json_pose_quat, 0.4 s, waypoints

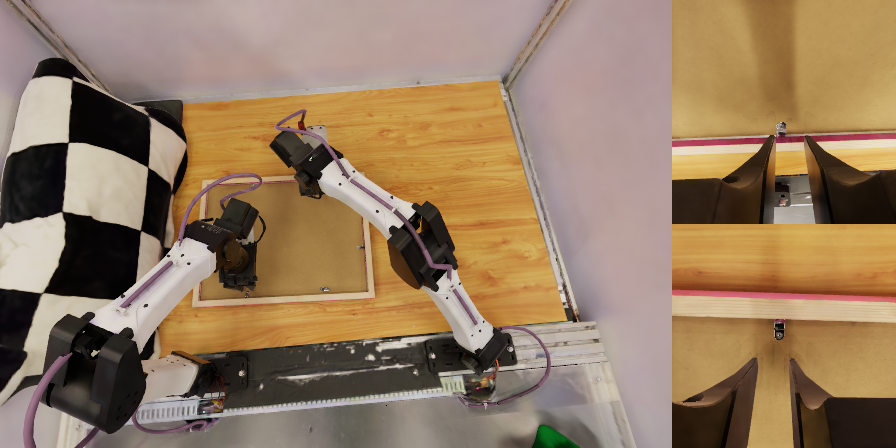R 432 20 37, 45 -1 -89, 0 -100 1, 22. L 194 199 43, -1 0 -100, -3 -100 0, 20. Camera 59 -8 844, 32 -2 -95, -8 -100 -1
{"right": {"position": [0.432, 0.020, 0.037], "rotation": [0.006, 0.973, -0.001, 0.233], "gripper": 0.022}, "left": {"position": [0.194, 0.199, 0.043], "rotation": [0.001, -1.000, 0.015, 0.004], "gripper": 0.020}}

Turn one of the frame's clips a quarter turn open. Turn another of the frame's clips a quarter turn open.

{"right": {"position": [0.444, 0.016, 0.051], "rotation": [0.007, 0.968, -0.010, 0.250], "gripper": 0.023}, "left": {"gripper": 0.021}}
